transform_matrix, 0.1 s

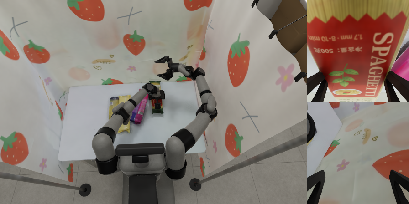R 557 -92 382, 20 94 -28, 43 18 89, 90. L 543 -88 49, 26 1 -97, -4 100 0, 74. Camera -169 -46 1279, 48 -1 -88, -3 -100 0
right matrix: -0.880 0.430 0.201 0.557 0.300 0.175 0.938 -0.092 0.368 0.886 -0.283 0.382; gripper: 0.090
left matrix: -0.966 -0.038 0.257 0.543 -0.036 0.999 0.013 -0.088 -0.258 0.004 -0.966 0.049; gripper: 0.074

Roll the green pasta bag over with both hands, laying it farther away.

right matrix: -0.887 0.413 0.206 0.560 0.323 0.236 0.916 -0.100 0.330 0.879 -0.343 0.385
left matrix: -0.969 -0.031 0.245 0.540 -0.028 0.999 0.016 -0.095 -0.245 0.008 -0.969 0.021; gripper: 0.060
